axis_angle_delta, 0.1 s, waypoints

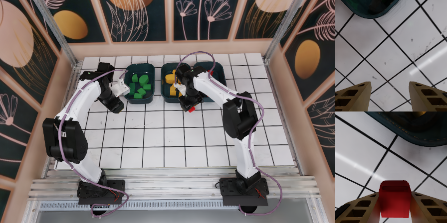R 361 -94 82, 3 0 -100, 56 -83 1, 30. L 340 256 144, 17 -3 -99, -68 -73 -9, 43. Camera -162 -2 956, 50 2 -87, -1 -100 -2

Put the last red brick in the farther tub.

right position: 6.5 -7.3 2.5; rotation: -0.06 -0.15 0.99 36.5; gripper: 0.0
left position: 0.0 0.0 0.0; rotation: 0.33 -0.90 -0.28 0.5; gripper: 4.4
